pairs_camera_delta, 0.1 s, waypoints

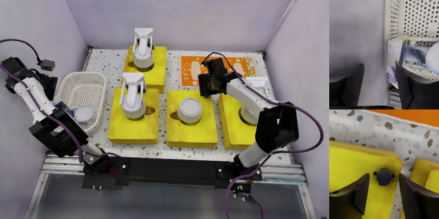R 210 -89 931, -9 -9 99, 98 -16 8, 50. L -529 -63 824, -27 -5 96, 94 18 28, 54. Camera 893, -1 -47 -88

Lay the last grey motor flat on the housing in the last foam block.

R: position x=-1 y=+3 z=+6 rotation rx=-0.5 ry=+0.2 rz=-0.1 grip=+1 | L: position x=+12 y=+27 z=+0 rotation rx=-3.8 ry=-0.2 rz=-0.5 grip=+1
